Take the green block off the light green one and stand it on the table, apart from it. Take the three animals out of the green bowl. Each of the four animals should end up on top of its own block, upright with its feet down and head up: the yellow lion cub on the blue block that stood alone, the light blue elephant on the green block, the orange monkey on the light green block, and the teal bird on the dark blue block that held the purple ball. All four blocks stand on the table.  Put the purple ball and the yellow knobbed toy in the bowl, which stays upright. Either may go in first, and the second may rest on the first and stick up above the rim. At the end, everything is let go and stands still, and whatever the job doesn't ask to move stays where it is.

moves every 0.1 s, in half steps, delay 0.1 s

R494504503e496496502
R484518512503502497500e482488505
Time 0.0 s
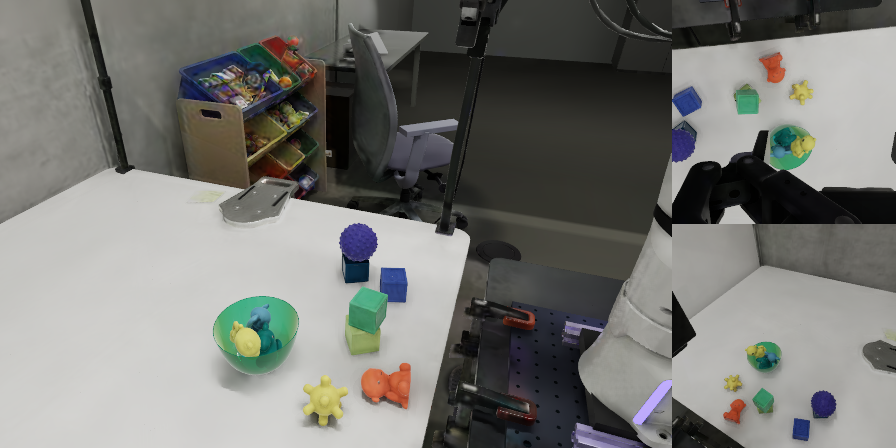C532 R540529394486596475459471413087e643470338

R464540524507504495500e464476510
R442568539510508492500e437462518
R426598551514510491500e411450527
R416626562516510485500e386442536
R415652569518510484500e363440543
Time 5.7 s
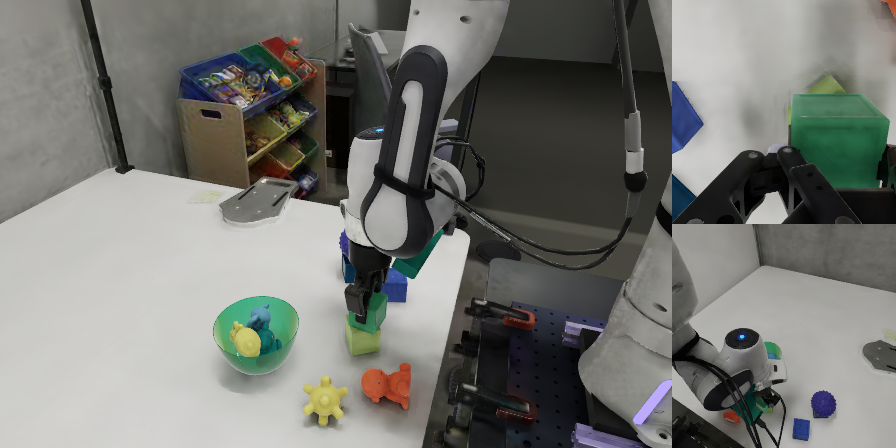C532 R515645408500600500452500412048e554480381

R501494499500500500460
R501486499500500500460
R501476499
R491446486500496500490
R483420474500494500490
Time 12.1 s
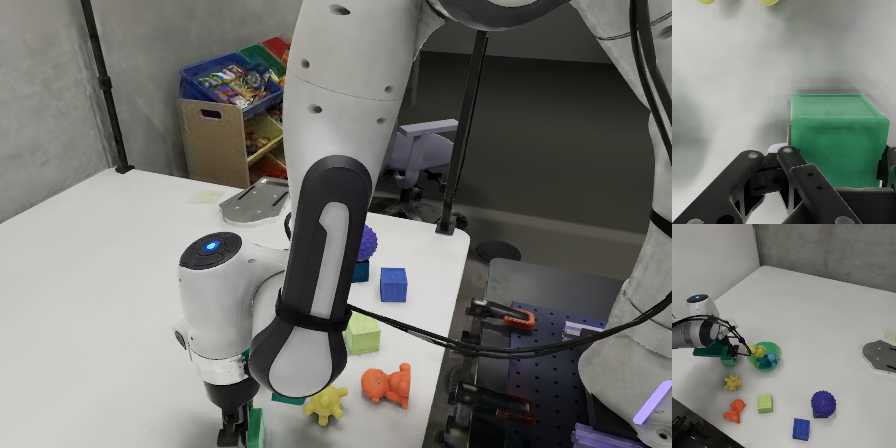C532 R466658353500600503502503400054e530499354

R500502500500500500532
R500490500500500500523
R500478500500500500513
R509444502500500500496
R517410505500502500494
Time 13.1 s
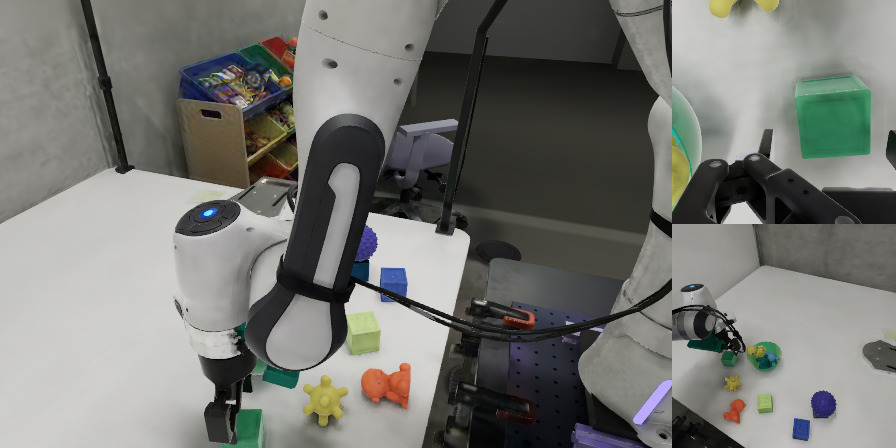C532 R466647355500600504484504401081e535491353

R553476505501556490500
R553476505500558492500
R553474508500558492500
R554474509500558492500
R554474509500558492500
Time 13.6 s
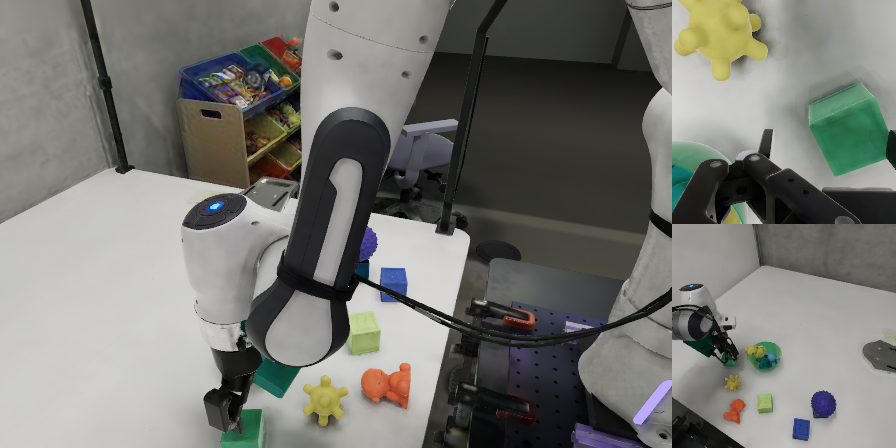C532 R471646358504600506451507413081e537488349

R553476508500558492500
R553476505500558492500
R553476505500558492500
R554478503498558490500
R555478505500558492500
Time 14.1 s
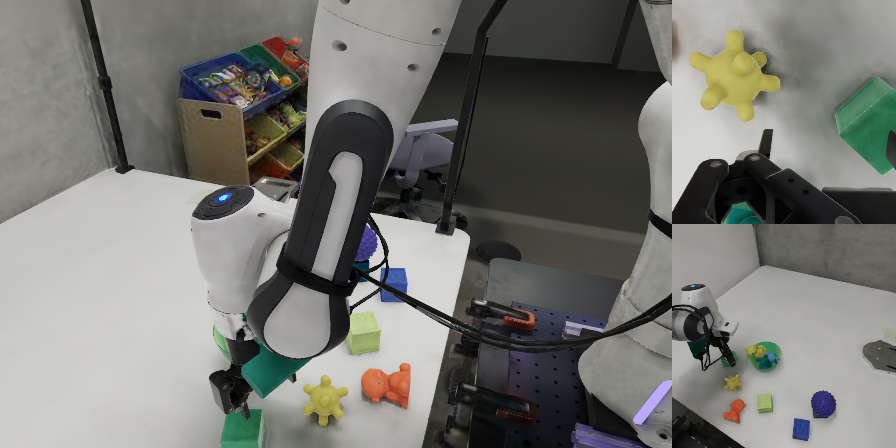C532 R477645361508600506424510436081e538486347

R557478506500560492500
R557480506501560493500
R557480503501558493500
R557482500501558493500
R557482500501558493500
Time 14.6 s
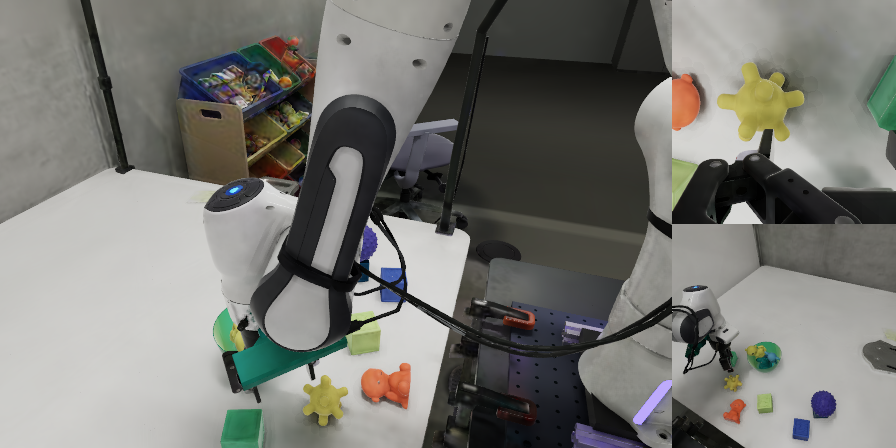C532 R483644365512599506407513467081e540485345

R558482502501558493500
R560482503501558493500
R560482503501558493500
R559482500503558494500
R554482498503560494500
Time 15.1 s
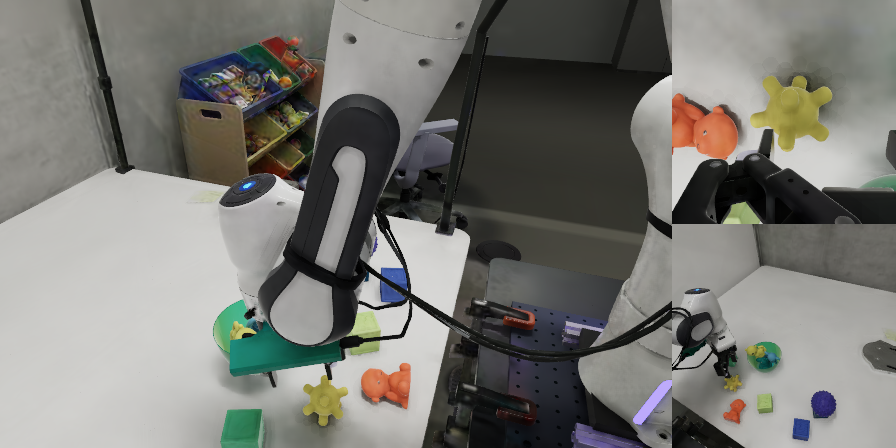C532 R489644369515599506401515502081e541484342

R551482495503560494500
R548484492503558494500
R548484492503558497500
R549484494503558497500
R549484494504558496500
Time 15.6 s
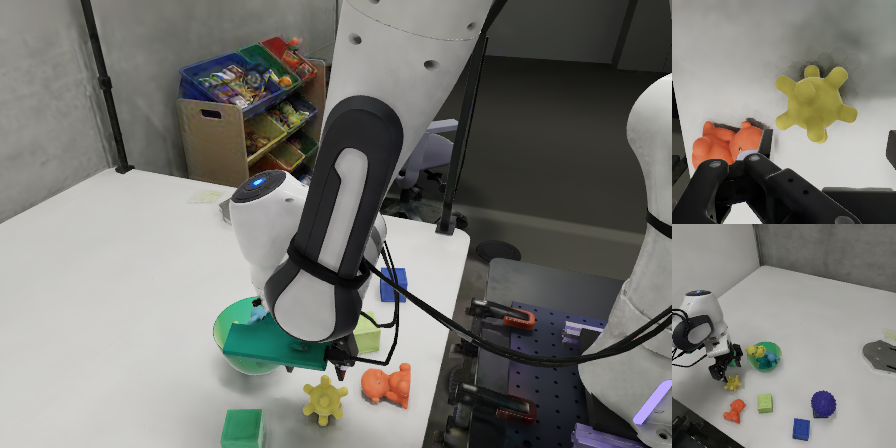C532 R494643371518598507408514537081e542483339

R551484495503558494500
R549484494501558496500
R549486494501560496500
R549486494503560497500
R549486494503560497500
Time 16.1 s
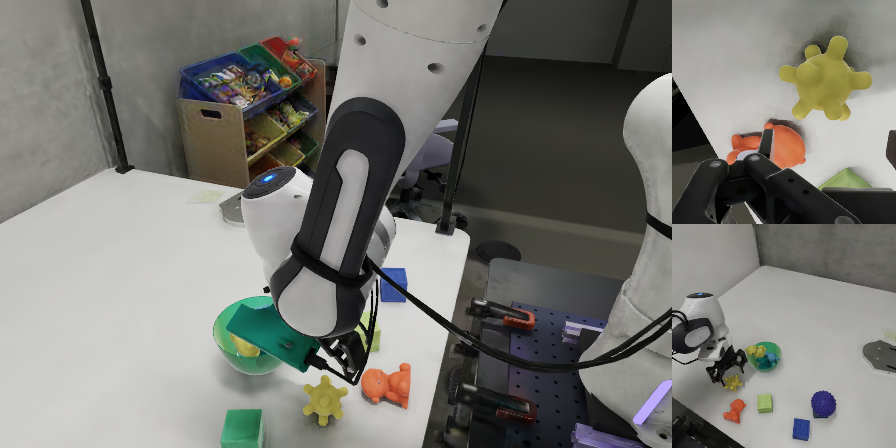C532 R499642374521597507425511565081e543483337

R549486491503558497500
R548488489501558496500
R548488489501558496500
R545488489501560496500
R542488490503560497500
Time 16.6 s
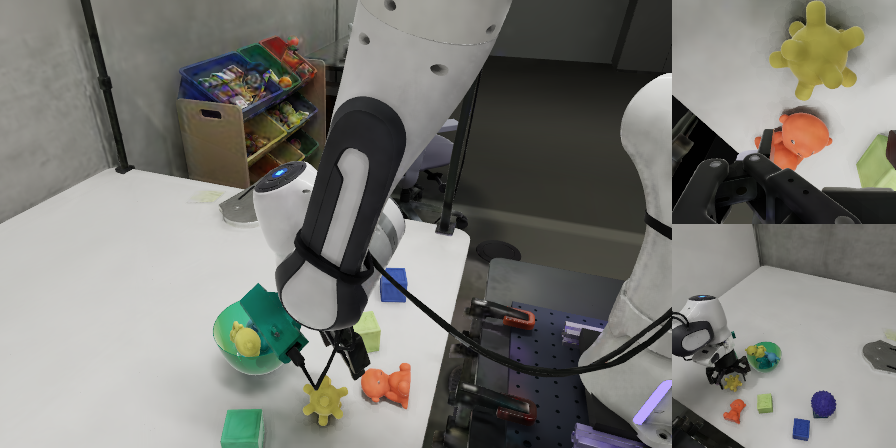C532 R505642377524597506455506589081e544482335

R543490491503560497500
R546492491503558497500
R546492491503554497500
R546492491501546499500
R542494490500540497500
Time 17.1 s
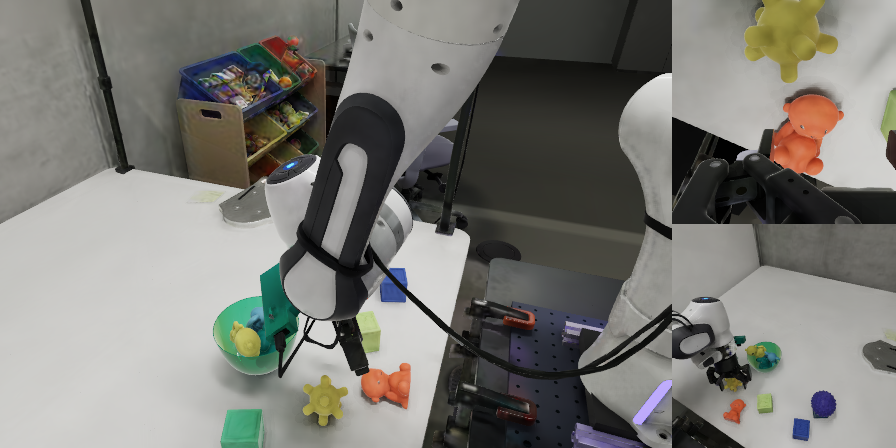C532 R510641379526596505486499599081e545482333

R535494486497532497500
R532494486497530497500
R532494486499530499500
R532494486499532499500
R533496484497530500500
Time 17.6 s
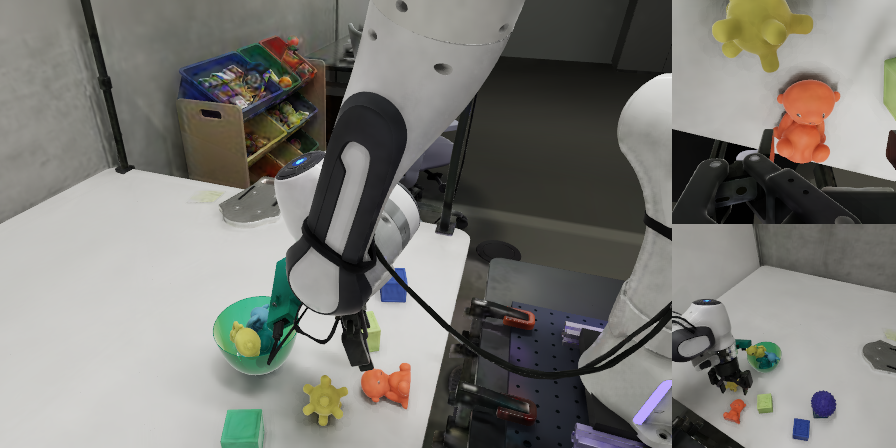C532 R514640381527596505504494600081e545482332

R527496482496522499500
R523498481493514499500e508494494
R517496478493510499500
R515498478492508500500
R516500479493506499500
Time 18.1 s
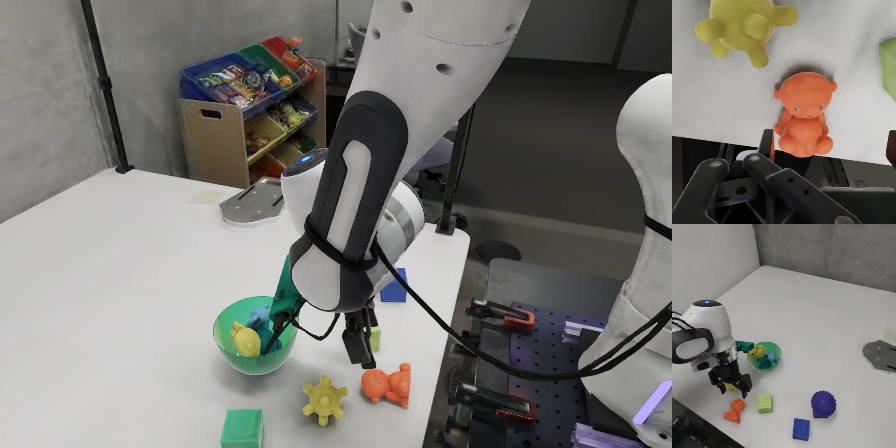C532 R515639381527596504511493599081e546482331

R516500482491504498500
R513500485493502499500
R508498491494500500500
R503498494
R501498496
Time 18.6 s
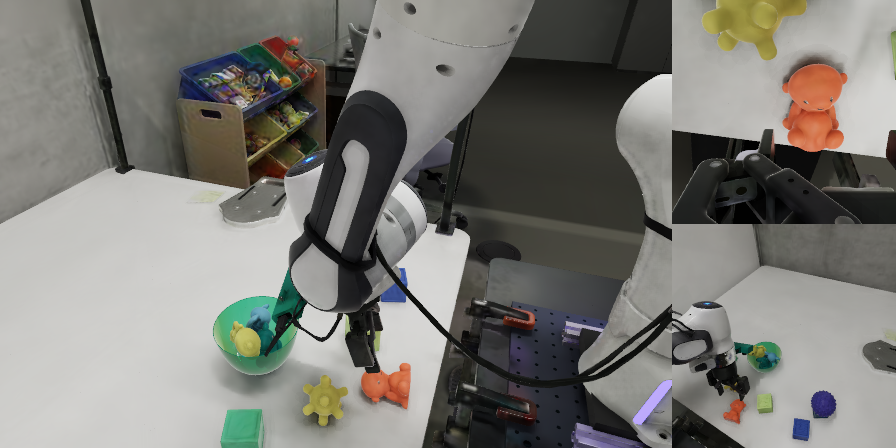C532 R517640379528596501514495599081e546482331

R500496497
R499496499
R499496499
R500496497
R500498497
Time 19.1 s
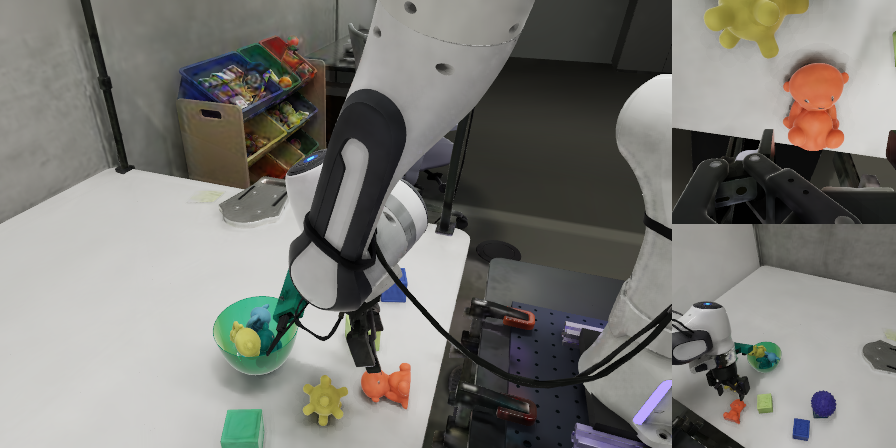C532 R517640379528596500513496599081e546481331

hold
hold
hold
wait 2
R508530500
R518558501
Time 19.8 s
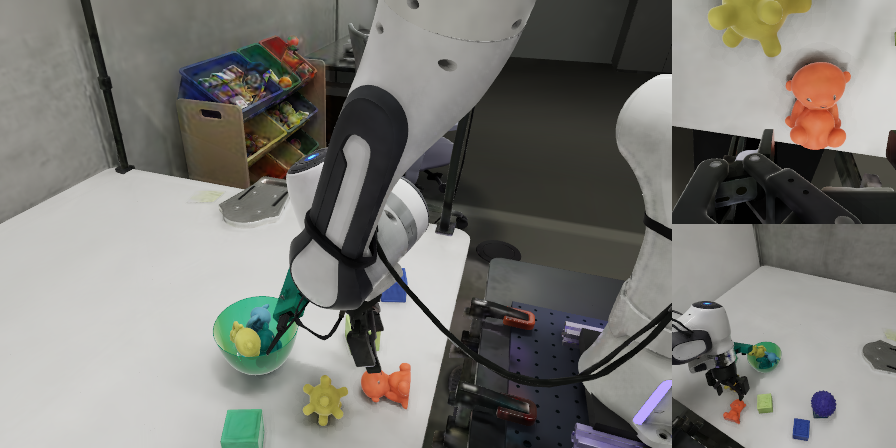C532 R517640378528596500513496599081e545482331

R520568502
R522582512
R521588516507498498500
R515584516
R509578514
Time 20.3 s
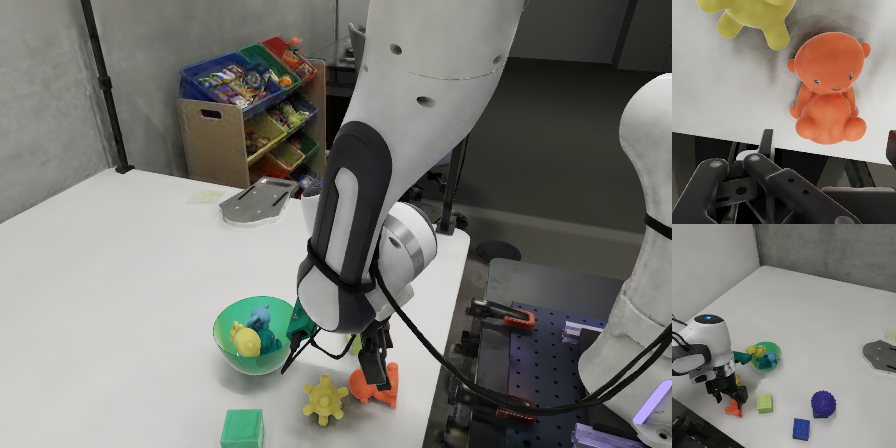C532 R522650377528596499514497599081e541487333

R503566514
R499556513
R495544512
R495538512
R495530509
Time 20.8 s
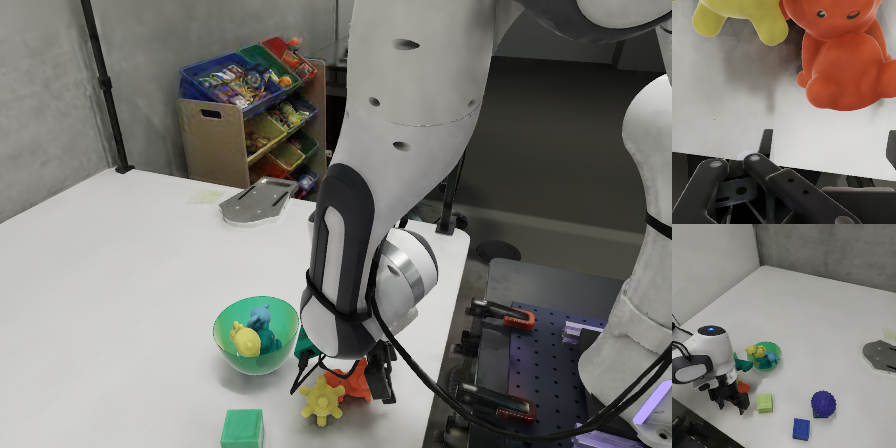C532 R524656378529596500513496599081e536492333

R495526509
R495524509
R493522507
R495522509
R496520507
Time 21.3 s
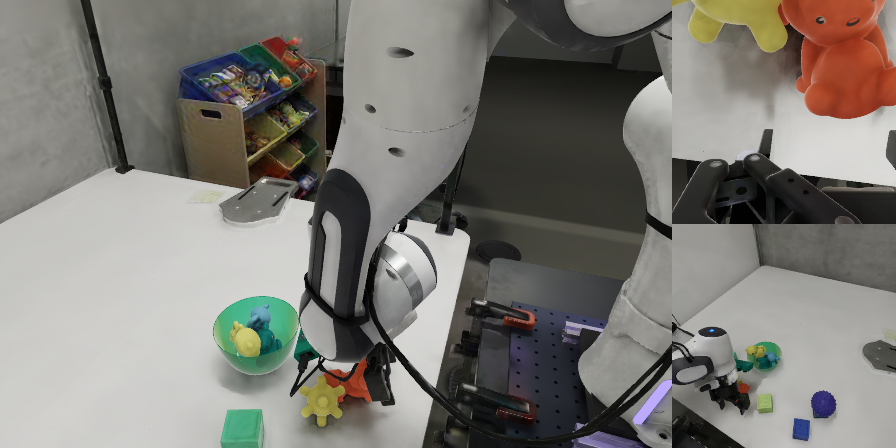C532 R523658378528596500513496599081e535494334

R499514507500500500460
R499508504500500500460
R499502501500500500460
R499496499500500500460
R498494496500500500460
